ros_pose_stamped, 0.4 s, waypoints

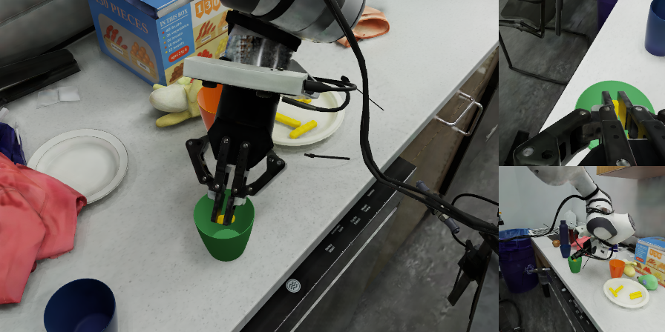R 546 130 83, -17 78 -61, 98 20 -1, 11. Camera 338 438 612, 31 -57 -76, -88 -48 0
pose: {position: {x: 0.5462, y: 0.1295, z: 0.0825}, orientation: {x: -0.568, y: -0.693, z: -0.275, w: 0.349}}
gripper: {position: 0.0112}

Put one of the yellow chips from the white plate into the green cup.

pose: {position: {x: 0.5467, y: 0.1319, z: 0.0753}, orientation: {x: -0.565, y: -0.699, z: -0.274, w: 0.342}}
gripper: {position: 0.0262}
